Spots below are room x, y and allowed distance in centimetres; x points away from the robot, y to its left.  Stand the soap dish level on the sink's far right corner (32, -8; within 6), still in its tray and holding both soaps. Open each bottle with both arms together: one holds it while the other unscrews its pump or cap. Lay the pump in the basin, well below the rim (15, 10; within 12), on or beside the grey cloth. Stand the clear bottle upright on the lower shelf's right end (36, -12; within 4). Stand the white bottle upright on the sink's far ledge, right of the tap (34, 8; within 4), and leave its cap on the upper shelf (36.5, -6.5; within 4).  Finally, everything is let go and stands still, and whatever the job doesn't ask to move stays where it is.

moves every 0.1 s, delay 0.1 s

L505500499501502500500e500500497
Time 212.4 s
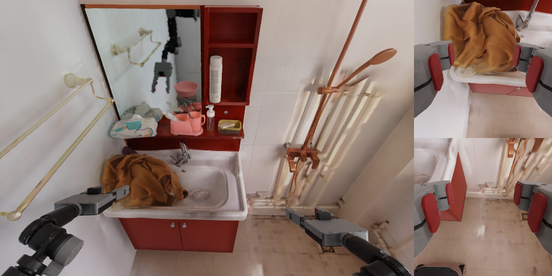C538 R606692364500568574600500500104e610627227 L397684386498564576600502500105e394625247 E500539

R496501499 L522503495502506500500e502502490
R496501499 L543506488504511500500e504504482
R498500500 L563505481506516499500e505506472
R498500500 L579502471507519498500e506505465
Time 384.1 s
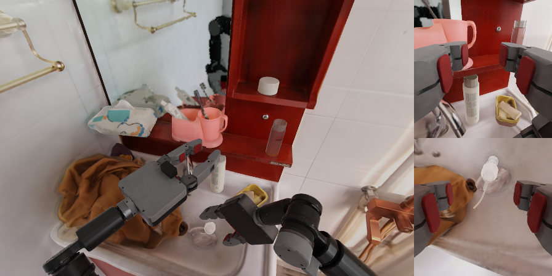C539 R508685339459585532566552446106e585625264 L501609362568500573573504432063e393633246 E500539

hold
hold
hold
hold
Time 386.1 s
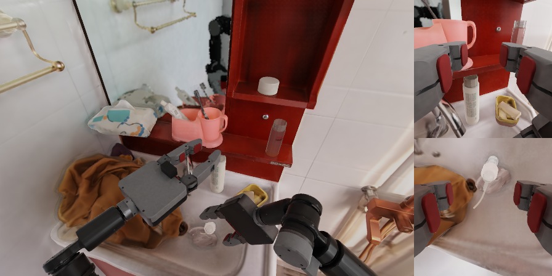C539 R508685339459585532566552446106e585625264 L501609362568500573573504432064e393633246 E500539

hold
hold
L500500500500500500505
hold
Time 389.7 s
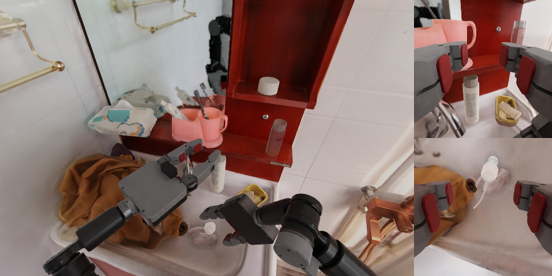C539 R508685339459585532566552446106e585625264 L501609362568500573573504432064e393633246 E500539

hold
hold
L500500500500500500506
hold
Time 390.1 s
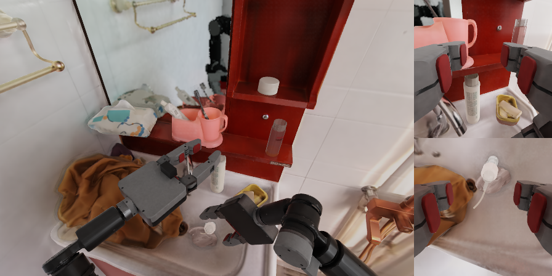C539 R508685339459585532566552446106e585625264 L500610362568500573573504432066e393633246 E500539

hold
hold
hold
hold
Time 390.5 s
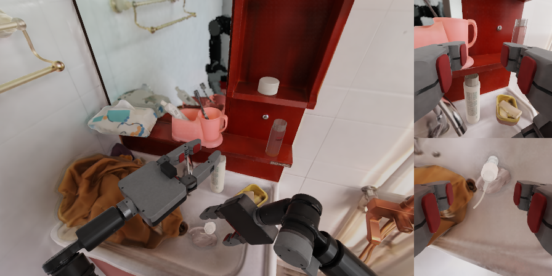C539 R508685339459585532566552446106e585625264 L500610362568501573573504432063e393633246 E500539

hold
hold
hold
hold
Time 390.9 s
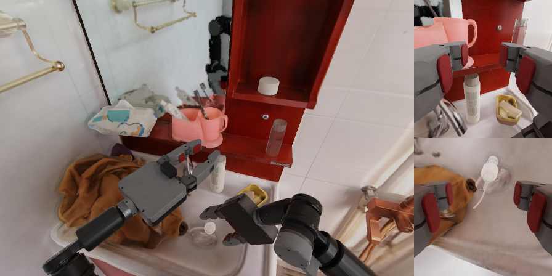C539 R508685339459585532566552446106e585625264 L500610362568501573573504432062e393633246 E500539

R500504502498503502494
R501509505496505504494
R502512506495506504493
R502512507495507504492 L500500500500500500505
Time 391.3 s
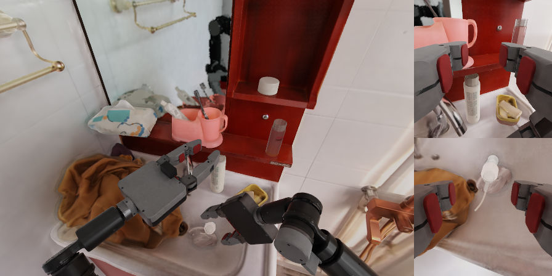C539 R508687340457585531561553441096e585625264 L500610362568501573573504432064e393633246 E500539

R502510505496506504500
R502510505496505504491
R502510505496505504495e507499504 L500501500500500500506
R502510505496505503510e507498505
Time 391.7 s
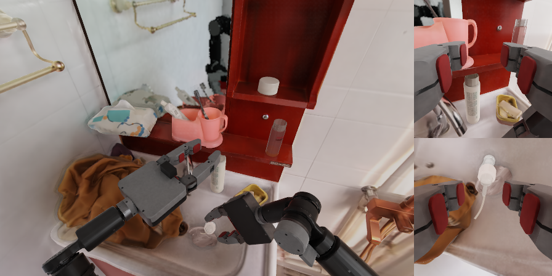C539 R509692342454584529552552432076e585625264 L500610362568501573573504432066e393633246 E500539

R502507504497504502500
R501506503497503502492 L500500500500500500505
R501507504497503502493
R501507504497504502500
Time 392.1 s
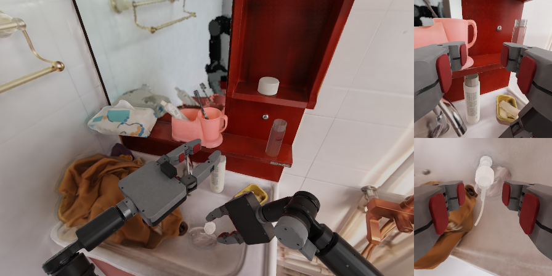C539 R509695344453584528547550427070e587625265 L500610362568500573573504432063e393633246 E500539

R501506503498503502500
R501505503498502502505
R500504502
R500503502499502501500
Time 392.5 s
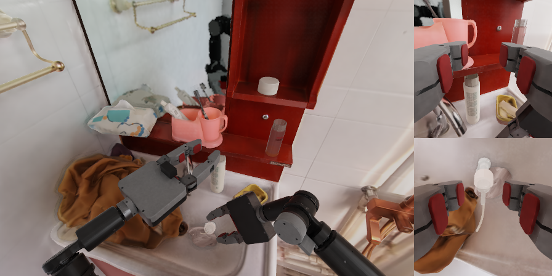C539 R510697345452583527542549424068e587625265 L500610362568500573573504432062e393633246 E500539

R499504501
R499504501e505499503
R499503501499501500500e505499504
R501504502 L500500500500500500506
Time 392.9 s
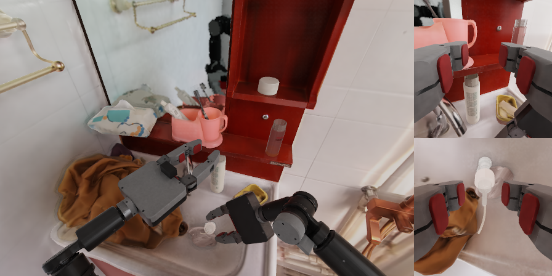C539 R509698346451583527540549422067e588624266 L500610362568500573573504432063e393633246 E500539

R500503502
R500503501500501501500
R499502501 L500500500500500500505
R499501502
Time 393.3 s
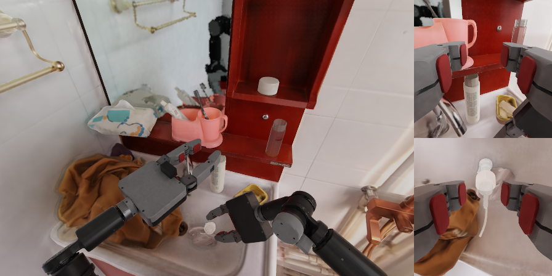C539 R508699347451583528539549422068e588624266 L500610362568500573573504432066e393633246 E500539

R499503501
R499502500
R499502500
R499502501
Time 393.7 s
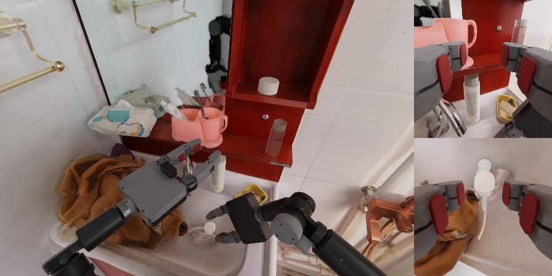C539 R509700347451583528539549422071e588624266 L500610362568500573573504432064e393633246 E500539

R499502501
R499502500 L500500500500500500505
R499502500
R499502501e503498504
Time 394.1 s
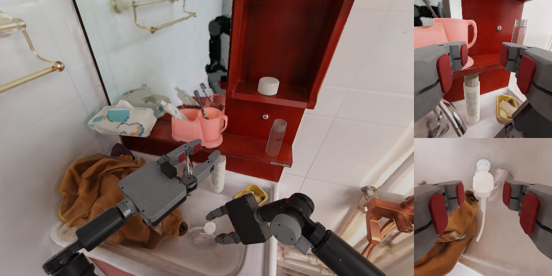C539 R508701347451583527539549422070e588624266 L500610362568500573573504432061e393633246 E500539

Re503498505 L500500500500500500507
hold
hold
L500500500500500500505
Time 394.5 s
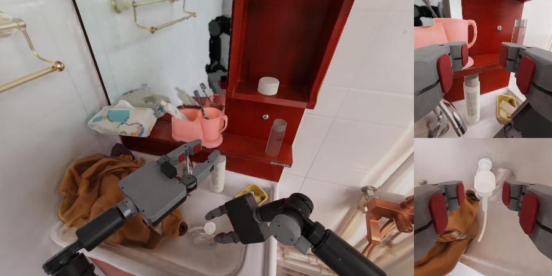C539 R508701348451583528538549422068e588624267 L500610362568500573573504432064e393633246 E500539

hold
hold
hold
hold
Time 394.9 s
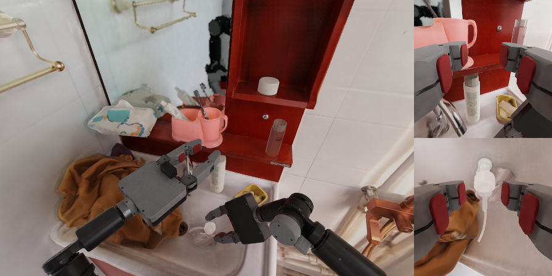C539 R508701348451583527538549422067e588624267 L500610362568500573573504432064e393633246 E500539

hold
hold
L500501500500500500506
hold
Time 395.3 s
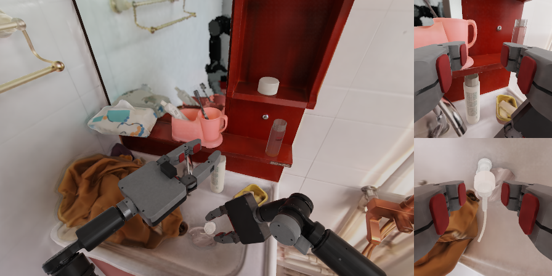C539 R508701348451583527538549422068e588624267 L500610362568500573573504432065e393633246 E500539

hold
L500500500500500500506
hold
hold
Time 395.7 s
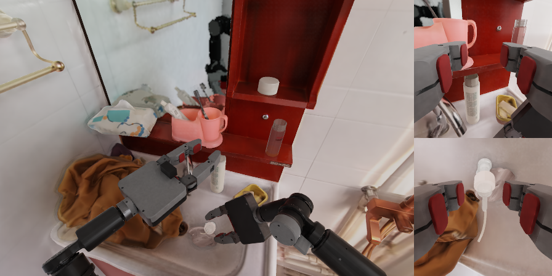C539 R508701348451583527538549422071e588624267 L500609362568500573573504432062e393633246 E500539

L500500500500500500506
hold
hold
hold
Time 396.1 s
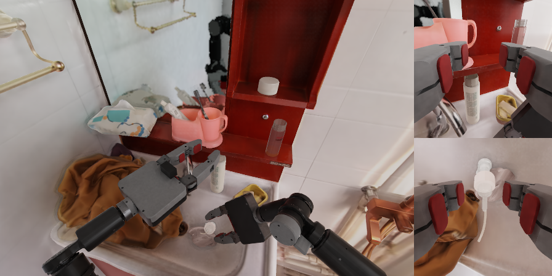C539 R508701348451583527538549422069e588624267 L500609362568500573573504432063e393633246 E500539

hold
hold
hold
hold
